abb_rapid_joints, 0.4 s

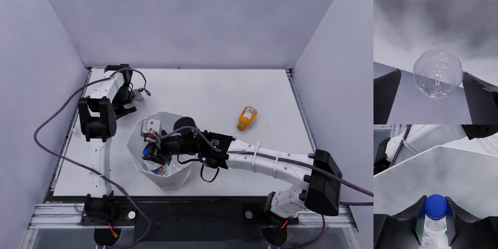R joints 64 88 67 0 -21 -9, 154 141 240, 6 95 -32, 100 -6 2, 29. L joints -3 143 127 -77 -20 53, 456 369 41, -3 35 -94, -84 -52 -16, 93. Camera -110 10 854, 51 0 -86, 0 -100 0
T_ROB_R: MoveAbsJ [63.7,87.7,67.4,0.1,-21.2,-8.5], vmax, fine, tool0;
T_ROB_R: g_MoveTo 29.1;
T_ROB_L: MoveAbsJ [-3.3,143.4,126.9,-76.5,-20.0,53.4], vmax, fine, tool0;
T_ROB_L: g_MoveTo 92.9;

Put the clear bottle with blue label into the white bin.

T_ROB_R: MoveAbsJ [63.6,87.6,67.0,1.6,-21.1,-8.5], vmax, fine, tool0;
T_ROB_R: g_MoveTo 21.5;
T_ROB_L: MoveAbsJ [-3.5,144.9,126.4,-77.3,-21.1,53.2], vmax, fine, tool0;
T_ROB_L: g_MoveTo 93.3;
